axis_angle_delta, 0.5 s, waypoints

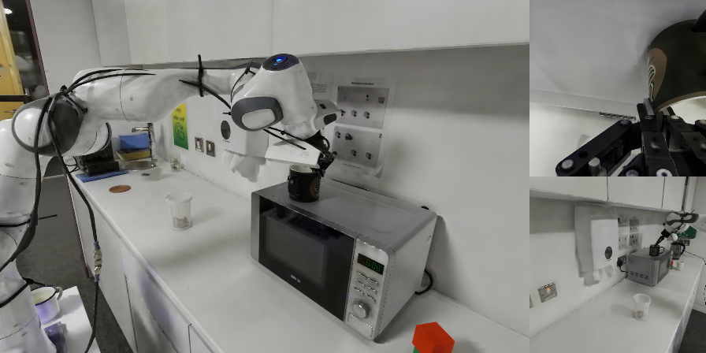R 714 -336 338, 58 9 -81, -23 97 -5, 7. Camera 107 -793 577, 63 71 -32, 75 -66 2

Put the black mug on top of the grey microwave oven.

position: 1.0 0.0 -0.1; rotation: 0.44 -0.86 -0.24 2.1; gripper: 0.0
